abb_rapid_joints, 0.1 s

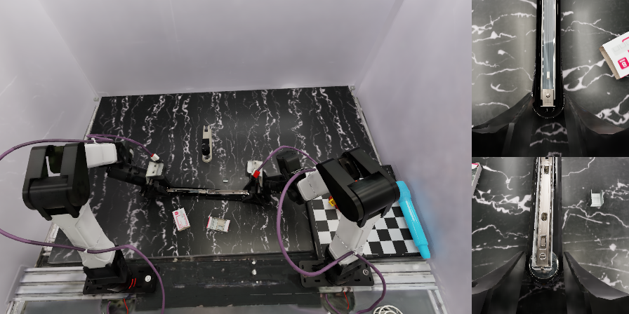R joints 23 103 29 32 -55 -34, 252 -59 19, 7 92 -39, 100 -9 -2, 36. L joints 3 109 56 -50 56 104, 276 198 25, -7 -84 -54, -100 8 1, 30. Camera -129 -37 835, 55 0 -84, -3 -100 -2
T_ROB_R: MoveAbsJ [23.5,103.0,29.3,32.3,-55.1,-33.8], vmax, fine, tool0;
T_ROB_R: g_MoveTo 36.2;
T_ROB_L: MoveAbsJ [3.5,109.3,56.4,-49.9,56.0,104.2], vmax, fine, tool0;
T_ROB_L: g_MoveTo 29.7;

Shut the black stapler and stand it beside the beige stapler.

T_ROB_R: MoveAbsJ [23.2,102.9,29.3,32.5,-55.1,-33.6], vmax, fine, tool0;
T_ROB_R: g_MoveTo 0.0;
T_ROB_L: MoveAbsJ [3.2,105.3,59.7,-57.7,57.6,104.3], vmax, fine, tool0;
T_ROB_L: g_MoveTo 24.7;
